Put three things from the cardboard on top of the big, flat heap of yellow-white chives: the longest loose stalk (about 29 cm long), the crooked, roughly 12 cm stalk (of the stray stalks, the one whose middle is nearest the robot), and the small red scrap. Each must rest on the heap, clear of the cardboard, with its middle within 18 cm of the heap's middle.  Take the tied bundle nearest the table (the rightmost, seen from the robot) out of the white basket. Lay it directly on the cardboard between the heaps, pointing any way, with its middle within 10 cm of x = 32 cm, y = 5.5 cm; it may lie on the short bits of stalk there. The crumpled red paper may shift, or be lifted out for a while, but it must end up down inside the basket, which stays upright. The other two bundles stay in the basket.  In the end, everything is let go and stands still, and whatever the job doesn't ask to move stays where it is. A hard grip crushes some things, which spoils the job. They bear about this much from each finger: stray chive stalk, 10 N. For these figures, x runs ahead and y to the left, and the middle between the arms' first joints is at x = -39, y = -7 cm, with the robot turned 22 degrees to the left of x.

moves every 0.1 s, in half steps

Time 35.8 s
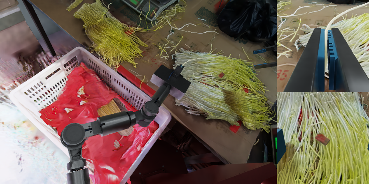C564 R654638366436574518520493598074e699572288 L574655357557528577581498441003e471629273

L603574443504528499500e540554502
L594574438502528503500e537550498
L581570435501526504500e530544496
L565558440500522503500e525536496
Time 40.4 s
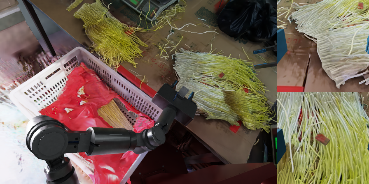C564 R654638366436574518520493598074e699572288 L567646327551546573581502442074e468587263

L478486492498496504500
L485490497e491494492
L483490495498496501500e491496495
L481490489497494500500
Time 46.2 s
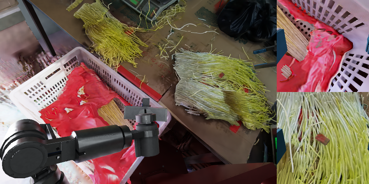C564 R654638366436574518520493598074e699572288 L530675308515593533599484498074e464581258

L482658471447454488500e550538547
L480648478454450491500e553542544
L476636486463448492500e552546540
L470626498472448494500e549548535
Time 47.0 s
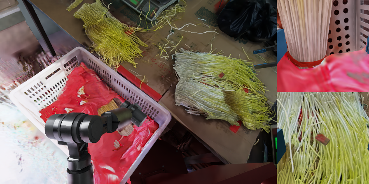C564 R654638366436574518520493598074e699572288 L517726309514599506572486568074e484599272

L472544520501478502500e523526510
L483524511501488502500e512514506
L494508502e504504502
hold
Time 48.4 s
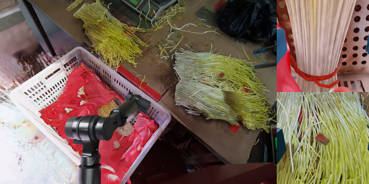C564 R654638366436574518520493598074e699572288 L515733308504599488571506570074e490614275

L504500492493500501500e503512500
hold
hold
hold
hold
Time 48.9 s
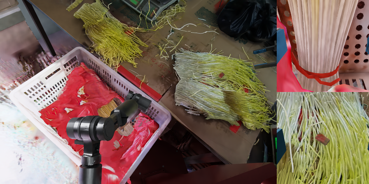C564 R654638366436574518520493598074e699572288 L515733308504599486571507570074e490616275

L500508497
L502516496
L503518495
L502518496e480522501
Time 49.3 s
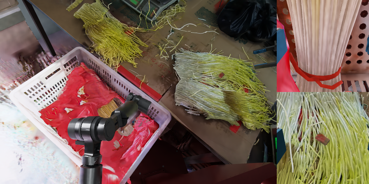C564 R654638366436574518520493598074e699572288 L516736306504599486571507570074e490618276

L500518497e477524500
L500518497
L500518497
L500518497
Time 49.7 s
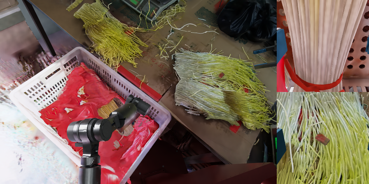C564 R654638366436574518520493598074e699572288 L516740305504599485571507570074e488622276

L500518497
L502518499
L500518497e489520499
L500516497e487520500
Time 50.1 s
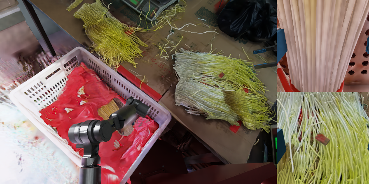C564 R654638366436574518520493598074e699572288 L516744305504599486571507570074e488626276

L500518497
L500518497
L500518497
L500518497
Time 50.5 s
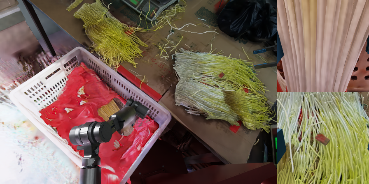C564 R654638366436574518520493598074e699572288 L516747305504599485571508570074e488630275

L500510497
L502508499
L503512500e490518497
L502512499e488520497
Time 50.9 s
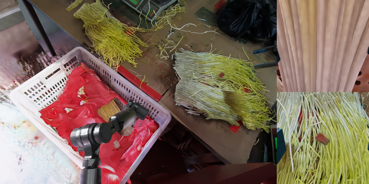C564 R654638366436574518520493598074e699572288 L516750304503599485571508570074e487633275

L502512499
L502510499
L502510499
L503508500
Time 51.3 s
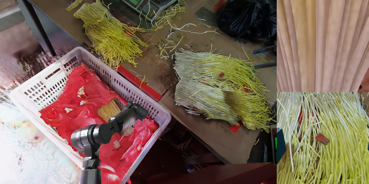C564 R654638366436574518520493598074e699572288 L516752304503599485571508570074e487635275

L503506500502500499494
L501506502502500499494
L500506503
L501506502
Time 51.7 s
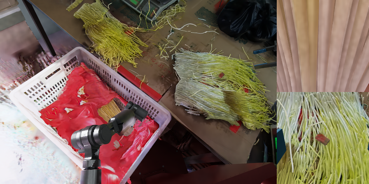C564 R654638366436574518520493598074e699572288 L515753304503599485571508570070e487636275

L503504500e492516496
L503504500e492516496
L503506500
L502506503
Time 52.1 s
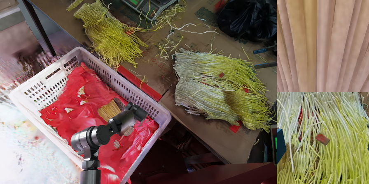C564 R654638366436574518520493598074e699572288 L515754304503599485571508570070e486638274

L504504502
L503504500
L501504502
L503506500
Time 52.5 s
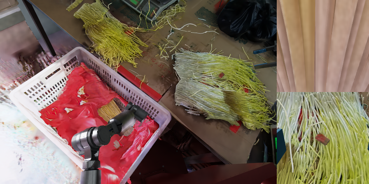C564 R654638366436574518520493598074e699572288 L516755303503599485571508570070e486639274

L504506502
L500500500
L500500500
hold
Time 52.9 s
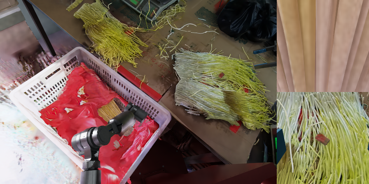C564 R654638366436574518520493598074e699572288 L516756303503599486571508570070e486639274

hold
hold
L501500502500500500460
L501500502500500500460
L504500502500500500460
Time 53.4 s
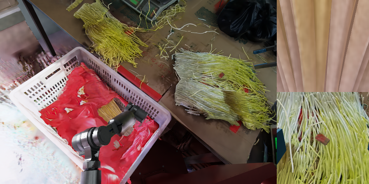C564 R654638366436574518520493598074e699572288 L515756303503599485571509570057e486639274

L501500502500500500460
L501500502502500499460
L501500502502500499460
hold
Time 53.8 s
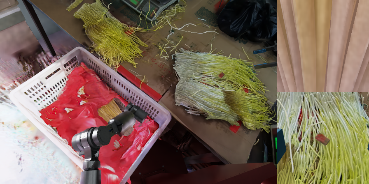C564 R654638366436574518520493598074e699572288 L515756303503599486571508570056e486639274

L499478518502500493490
L495456535504500486490
L494436525502502486490
L496424514496502488490
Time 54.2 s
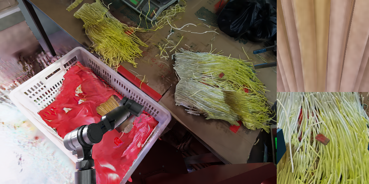C564 R654638366436574518520493598074e699572288 L516746308512598486571501570056e479633274

L499416508490500487490
L501414502487500487490
L502414499487500487490
L502416499490500487490
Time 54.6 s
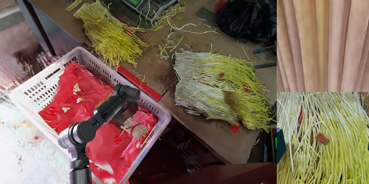C564 R654638366436574518520493598074e699572288 L516727308521595478572500569055e475626274

L504416492491498489490
L504414489490498490490
L504414486491500492490
L505416481493500495490
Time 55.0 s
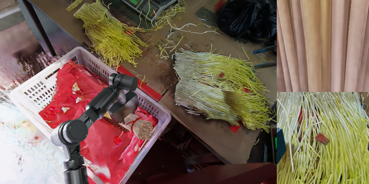C564 R654638366436574518520493598074e699572288 L517709306528592472572500570055e471618273

L507418479499500498490
L505418481503500500490
L507416479505500503490
L507418479504498505490
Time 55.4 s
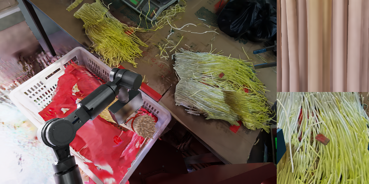C564 R654638366436574518520493598074e699572288 L519691300527592473572500570055e466604270

L508418481505500506490
L509416483508500507490
L509416485512500508490
L507416487514500512490
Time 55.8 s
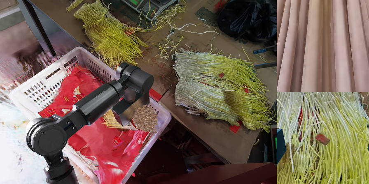C564 R654638366436574518520493598074e699572288 L521673296521595478571500570055e466590264

L501412492515500516490e509442470
L494408499519502518490e515442468
L487412506522502521490
L482416512524500524490
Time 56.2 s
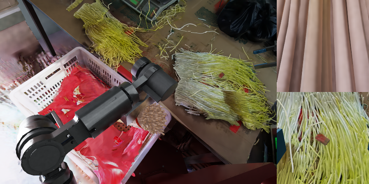C564 R654638366436574518520493598074e699572288 L519654296507599492572500570055e471577256

L480424516526500523490
L478428517526502523490
L473436521524500524490
L470442524524500524490
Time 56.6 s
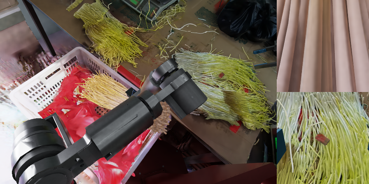C564 R654638366436574518520493598074e699572288 L515640300490599511572500569054e477567248

L470448527526504523490
L468454528526506523490
L471460531525512521490
L475464533523516520490
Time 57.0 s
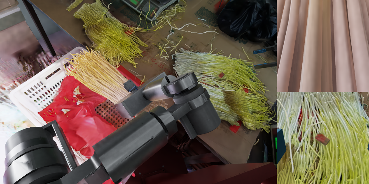C564 R654638366436574518520493598074e699572288 L508631306475592529577500564054e479562242

L476468534522520518490
L476472534522522515490
L481478531517518512490
L487482526513514507490
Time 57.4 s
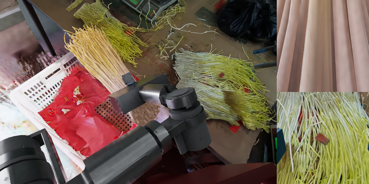C564 R654638366436574518520493598074e699572288 L504627312472585545585501552054e476560239

L489486522512514506490
L491486520509512505490
L492488519508510504490
L494490518508510504490
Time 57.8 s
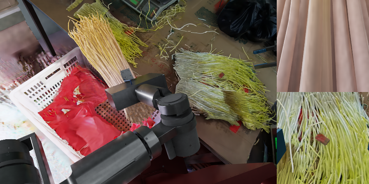C564 R654638366436574518520493598074e699572288 L502625316473581553590500544054e472560237

L492492516507510502490
L494492515507510502490
L496492514505508503490
L494492512504506502490
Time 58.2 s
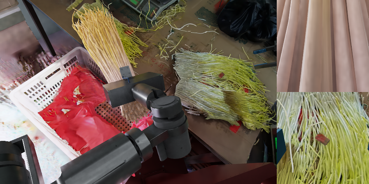C564 R654638366436574518520493598074e699572288 L501624319476578557592501538054e469561237

L496494511504504502490
L497494510504506502490
L497494510506506501490
L496494508506506501490
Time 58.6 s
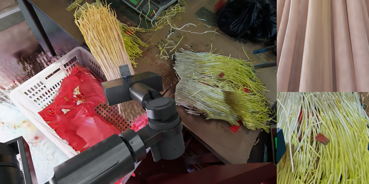C564 R654638366436574518520493598074e699572288 L501623320478577560594501534054e467562237

L496494508
L496494508503504500490
L499494508
L498494507503504500490
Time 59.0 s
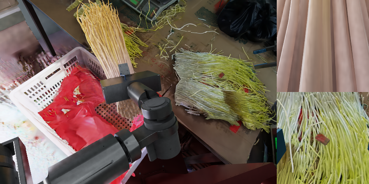C564 R654638366436574518520493598074e699572288 L500623322479576562595500531054e465562237

L498494507
L498496507504502502490
L498494507504504502490
L498494507
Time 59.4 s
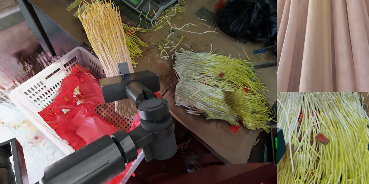C564 R654638366436574518520493598074e699572288 L500623323481575563596500529054e464563237

L498496507503502500490
L499496506503504500490
L498494507
L498494507503504500490
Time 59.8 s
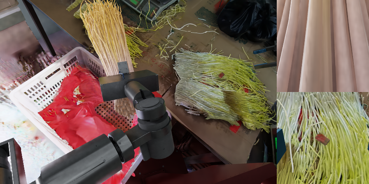C564 R654638366436574518520493598074e699572288 L500623324482574564596500527054e463563237

L498494507
L498496504
L500496503
L500496503
L498496501
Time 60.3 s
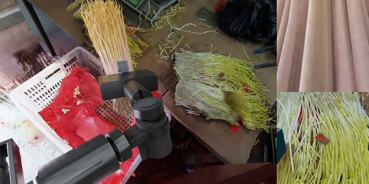C564 R654638366436574518520493598074e699572288 L500622324483574565597500526054e462563237

hold
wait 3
L505502506500502500490e501502504
L519510523497508500490e505510519
L536522543496516498490e510522538
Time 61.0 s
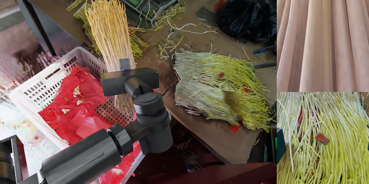C564 R654638366436574518520493598074e699572288 L503623328486574565598500522054e463565240

L554536562495522497490e514534556
L564548577495526497490e519546569
L573560588496530495490e524560575
L578572594497532492490e527574578
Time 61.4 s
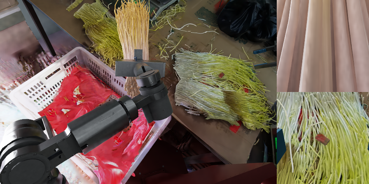C564 R654638366436574518520493598074e699572288 L517634346502576565600497500054e468577255

L577582597498532494490e532588579
L576592595501532494490e537598573
L573602588505530496490e540606563
L567608577506526498490e542610553
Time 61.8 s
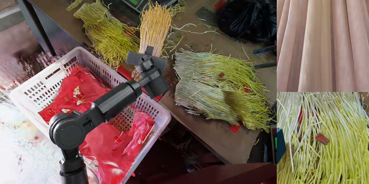C564 R654638366436574518520493598074e699572288 L532654367519575564597495476054e476598269

L558608566506524498490e544610539
L551606554507522499490e542604528
L542602540507518499490e541596516
L532592528507514499490e535584508
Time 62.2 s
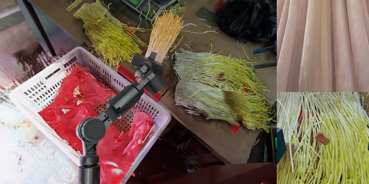C564 R654638366436574518520493598074e699572288 L542676378529571565592498461054e485619275

L525576518506510501490e530566502
L517556512504506502490e526548500
L512532506e514528499
L508510501e504510499
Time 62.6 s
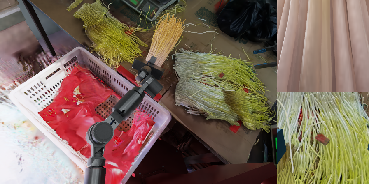C564 R654638366436574518520493598074e699572288 L544685381530569566591500458054e489628275

L506502498
hold
hold
hold
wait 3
